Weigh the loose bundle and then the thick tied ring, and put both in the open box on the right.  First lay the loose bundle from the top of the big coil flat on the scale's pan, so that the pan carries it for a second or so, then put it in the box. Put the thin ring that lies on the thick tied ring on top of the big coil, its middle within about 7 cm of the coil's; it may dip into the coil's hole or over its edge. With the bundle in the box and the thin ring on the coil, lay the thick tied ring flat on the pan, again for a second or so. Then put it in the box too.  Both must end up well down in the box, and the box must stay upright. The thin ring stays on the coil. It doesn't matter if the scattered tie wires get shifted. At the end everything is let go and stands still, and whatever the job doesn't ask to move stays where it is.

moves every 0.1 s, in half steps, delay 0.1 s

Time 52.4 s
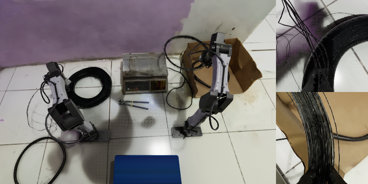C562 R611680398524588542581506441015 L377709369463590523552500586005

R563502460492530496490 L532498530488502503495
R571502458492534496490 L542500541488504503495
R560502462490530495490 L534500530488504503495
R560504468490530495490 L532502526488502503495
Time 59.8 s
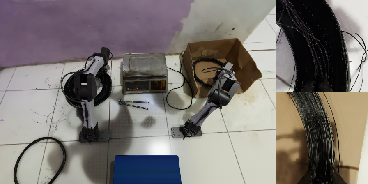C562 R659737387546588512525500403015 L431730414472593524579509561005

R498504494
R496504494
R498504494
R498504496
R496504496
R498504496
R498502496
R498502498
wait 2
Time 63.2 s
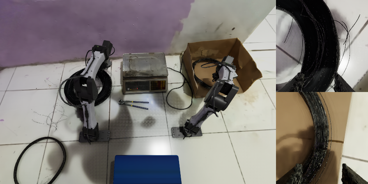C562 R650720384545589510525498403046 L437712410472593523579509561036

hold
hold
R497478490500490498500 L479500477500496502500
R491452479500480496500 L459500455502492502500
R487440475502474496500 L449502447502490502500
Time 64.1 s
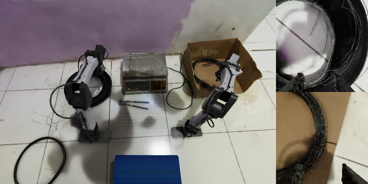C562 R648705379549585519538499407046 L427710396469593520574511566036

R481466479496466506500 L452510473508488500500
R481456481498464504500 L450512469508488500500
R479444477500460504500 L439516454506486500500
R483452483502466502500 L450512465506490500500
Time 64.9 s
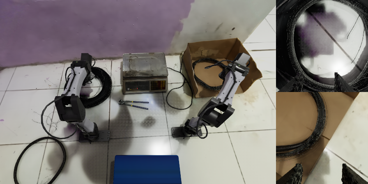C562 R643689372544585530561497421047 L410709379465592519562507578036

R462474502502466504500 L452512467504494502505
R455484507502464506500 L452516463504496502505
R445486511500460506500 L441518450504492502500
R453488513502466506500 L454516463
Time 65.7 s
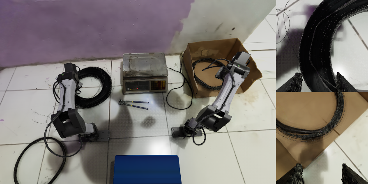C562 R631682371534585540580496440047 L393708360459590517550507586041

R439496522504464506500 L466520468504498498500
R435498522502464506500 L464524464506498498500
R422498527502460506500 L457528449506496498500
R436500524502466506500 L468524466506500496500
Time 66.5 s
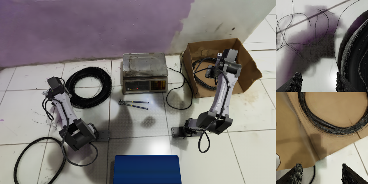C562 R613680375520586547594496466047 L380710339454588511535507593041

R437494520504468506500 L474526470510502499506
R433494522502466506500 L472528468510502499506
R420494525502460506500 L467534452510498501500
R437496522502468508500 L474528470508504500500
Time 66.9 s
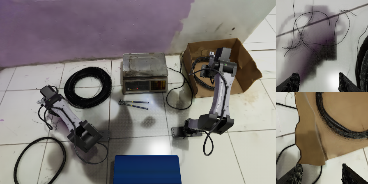C562 R603679377513586549598496480047 L375713328453588508527506596046

R441502520502470508500 L474528472510504501500
R441502522500470508500 L472530468510504503500
R430502524500466508500 L469536452512500503500
R445502523500470508500 L474528470510504505500
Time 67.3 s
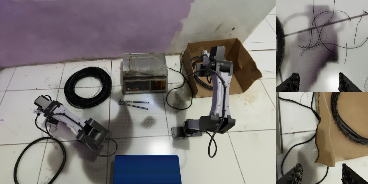C562 R595677378507585551600496493047 L372716316452588504519506598046

R463510520498480508500 L473528474512506505500
R479514519496486506500 L474530470512506507500
R483516519496488506500 L473534456512502507500
R485516519496490506500 L474528468510506507500
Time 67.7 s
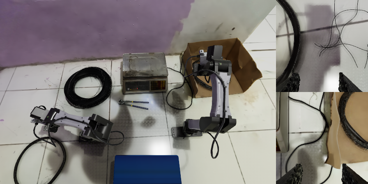C562 R591676379503585552600497499047 L371720305452587501511504599046

R485516519496490508500 L475522482510510509500
R485516519496490508500 L475520490510512509500
R487512515498492506500 L478520493510512509500
R491504510500494504500 L478518497510512509500
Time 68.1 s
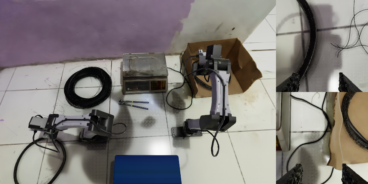C562 R590678380501586550600498501047 L370723297451587500507504600046

R494498506 L480516503510512509500
R498498506 L480514505510510509500
R500498506 L480514505510510509500
R502498504 L480514505510510509500
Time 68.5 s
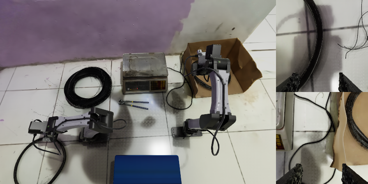C562 R589678381498587550600500504047 L369724294450587500506503600046

R502498504 L480514503510510507500
R502498504 L482512507510510507500
R502498504 L481512513510510507500
R502498504 L483512517510512507500
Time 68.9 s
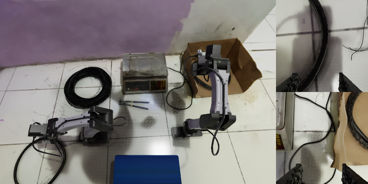C562 R589678381498587550600500504047 L369725292449586500504503600046

R502498504 L483514519508512504500
R502498504 L483512517508510504500
R502498504 L483512517508510504500
R502498504 L485510515508510504500
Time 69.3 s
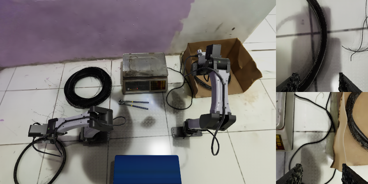C562 R589678381498586550600500504047 L368726292449586501506502600046

L487504511506506504500
L492498508504504504500
L494498504
hold
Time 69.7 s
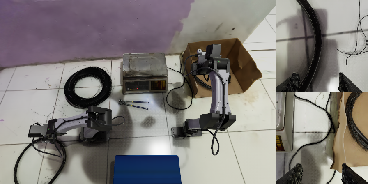C562 R589678381498586551600500504047 L367726294447585505509499600046

hold
L504502498
L504502498
L504502498
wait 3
L486526497
L468550496
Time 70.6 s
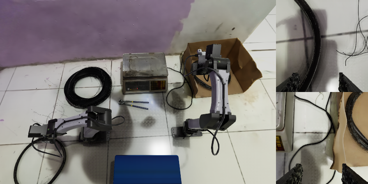C562 R589678381498586551600500504047 L366727294447585506510499600046

L452566495
L442560495
L440540494497500512500
L440520494497500518500
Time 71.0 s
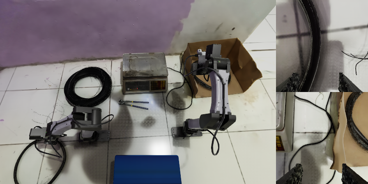C562 R589678381498586551600500504047 L364739294454588507510497599046

L446516497497498516500
L456516497497498512500
L464514498497498510500
L472508496498498508500
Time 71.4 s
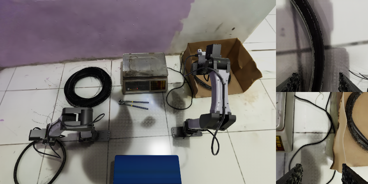C562 R589678381498586551600500504047 L358744294450586507510498599046

L476506499498498506500
L478508499
L480512499
L480512501
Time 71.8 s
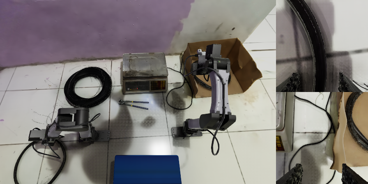C562 R589678381498586551600500504047 L356746293449586507510498600046

L480510501
L484506501498498504460
L488502501498498504460
L492502502498498502474
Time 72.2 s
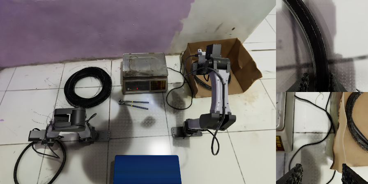C562 R589678381498586551600500504047 L354747293448585507510498600020

L494502502498498502486
L494502502498498502486
L494502504498498502486
L494502502
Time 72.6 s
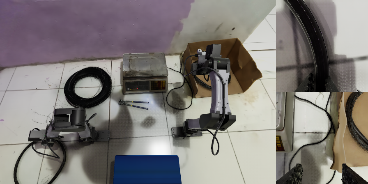C562 R589678381498586551600500504047 L354747293448585506509498600014

L496502502
hold
hold
hold
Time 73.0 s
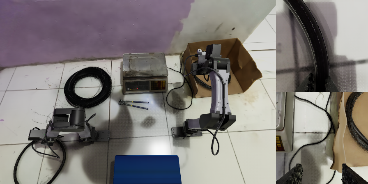C562 R589678381498586551600500504047 L353747294447585506509499600014

hold
L502472500496504500490
L502442502492506500490
L504396508486510499490
L497354512480514503490
L490330525477520509490
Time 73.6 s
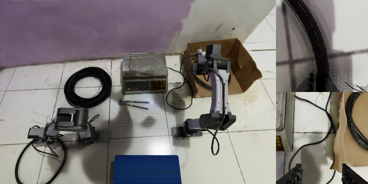C562 R589678381498586551600500504047 L355743296451587507512499599014

L496328540475524513490
L505362550479528511490
L511386549481526513490
L511404543483524513490
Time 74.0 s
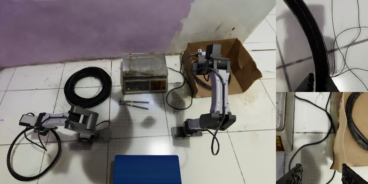C562 R589678381498586551600500504047 L356725308453587513529502596014

L503418520485514515490
L492412526487514521490
L486404535488514525490
L487396553490518527490
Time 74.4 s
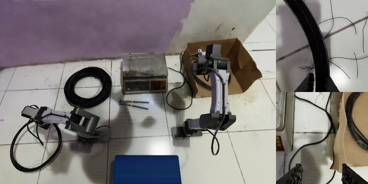C562 R589678381498586551600500504047 L361723317460590516541502591014

L480402539494514528490
L480406537494512528490
L484410539494512526490
L491410554495518524490
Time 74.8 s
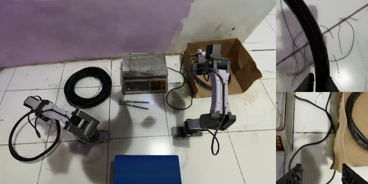C562 R589678381498586551600500504047 L363717328460589522553503585014

L483416543497514524490
L485418541497514524490
L493420542497516522490
L501416554497522522490
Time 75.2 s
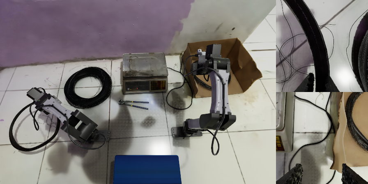C562 R589678381498586551600500504047 L367713338462589527563504577014

L492422540499516524490
L496420538501516524490
L506422540501518522490
L515418553501524522490
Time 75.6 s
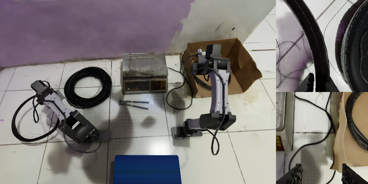C562 R589678381498586551600500504047 L371710347466589531573504569014

L503422542503520524490
L508422537505518524490
L516424537503520522490
L529420546503524522490
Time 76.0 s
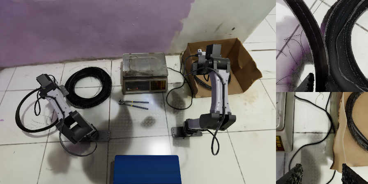C562 R589678381498586551600500504047 L378707356471589535581504558014

L516422539507520522490
L516424535509516523490
L522426533507516522490
L536424540507520522490
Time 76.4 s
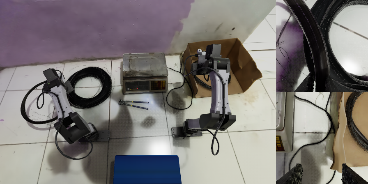C562 R589678381498586551600500504047 L387704363476589539589504546014

L524424536509516523490
L520426531511514523490
L524430528511512521490
L536430532509516521490
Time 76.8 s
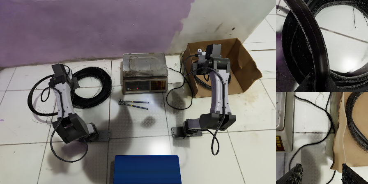C562 R589678381498586551600500504047 L397702369481589542594504533014

L524430528511512521490
L522428527513512521490
L527430526513510521490
L534430528513512519490
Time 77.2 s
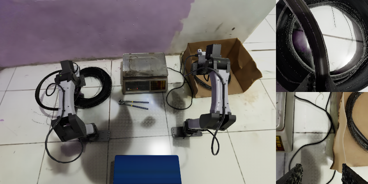C562 R589678381498586551600500504047 L408700374487589544598504521014

L527432526513510519490
L517432523515506519490
L509434519515504519490
L507436516515502519490
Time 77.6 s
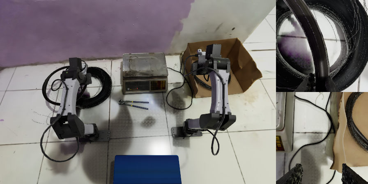C562 R589678381498586551600500504047 L419699377492589545599503511014

L503436518515504519490
L495436518515500519490
L485438515515498519490
L481438513515496519490
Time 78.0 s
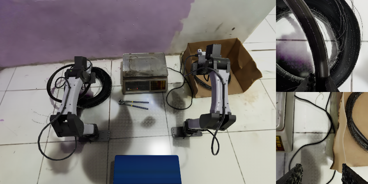C562 R589678381498586551600500504047 L425699379495589545600503505014

L479438511515498519490
L481438513517498519490
L483438513517498519490
L483438515517498519490
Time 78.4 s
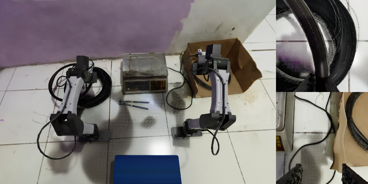C562 R589678381498586551600500504047 L427698380496589545600503503014

L477438515517496517490
L471438512517494517490
L467438510517494517490
L467438510517494517490
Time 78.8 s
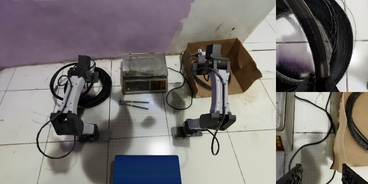C562 R589678381498586551600500504047 L429698380496589545600503501014

L467438510517494517490
L467438510517494517490
L467444510517494517490
L474460504513496515490
L482474499507498512490
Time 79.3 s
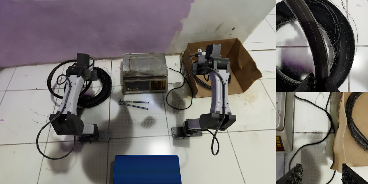C562 R589678381498586551600500504047 L427693382492587549600507503014

L488482497506500508490
L494484498506500504490
L498488498
L500494500
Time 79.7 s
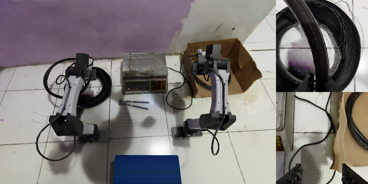C562 R589678381498586551600500504047 L425691381488585551599511504014

hold
L502502502
L502502502
L502502502
L502502502
L502502502
L502502502
L502502502
hold
L532504506498510498490
L562504510498518498490
L571504512498520500490
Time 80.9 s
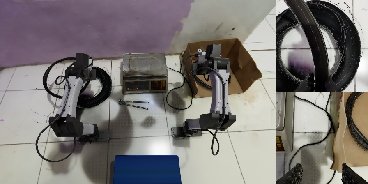C562 R589678381498586551600500504047 L426690381489585552599512503014

L583506515498522500490
L581510517496520500490
L585516517496518500490
L559514516496510500490
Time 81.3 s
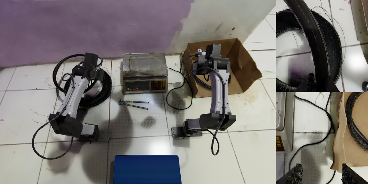C562 R589678381498586551600500504047 L440690382497585553598512487014

L559512516498510500490
L565508520500510500490
L579508523500514500490
L567510520500512500490
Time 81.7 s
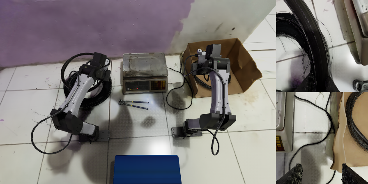C562 R589678381498586551600500504047 L451691383502585552597512477014

L567510522500512500490
L571510522500512500490
L585508525500516500490
L569510520500514498490
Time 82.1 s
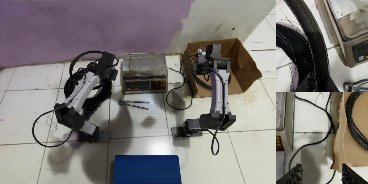C562 R589678381498586551600500504047 L462691385507586551594512467014

L569512520500514498490
L573510520498514498490
L591510522498520500490
L577512515498518500490
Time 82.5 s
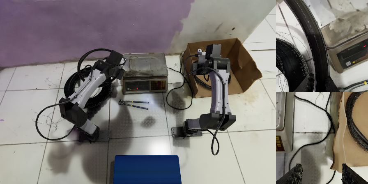C562 R589678381498586551600500504047 L473691388512585551590512459014

L576516511496520500490
L575516513496520500490
L591516516496524500490
L576520507496520502490
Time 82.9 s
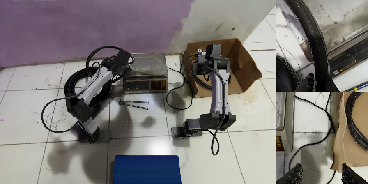C562 R589678381498586551600500504047 L484691390516585550586512451014

L580522503494524502490
L582520505494524502490
L594518510494526502490
L574522500494522502490
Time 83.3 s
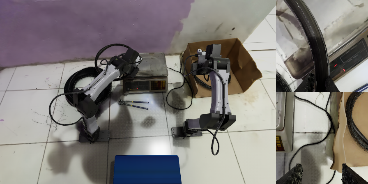C562 R589678381498586551600500504047 L496691392521584549581513442014

L576526495492524502490
L576528495490526503490
L592524504492528502490
L576526499492524502490
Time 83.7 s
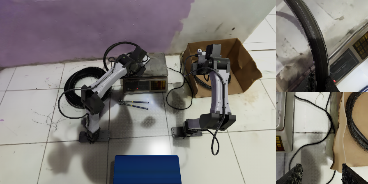C562 R589678381498586551600500504047 L508691394526584547574514434014

L577530491490526503490
L579530489488526505490
L590530497490530505490
L571532490490526503490
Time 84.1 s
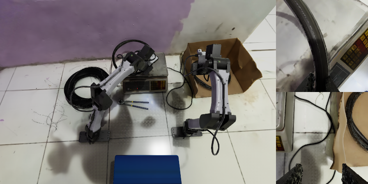C562 R589678381498586551600500504047 L520691397531584544567514427014

L561558482488524505490
L551576477486522507490
L555580489488520505490
L553568493492518502490
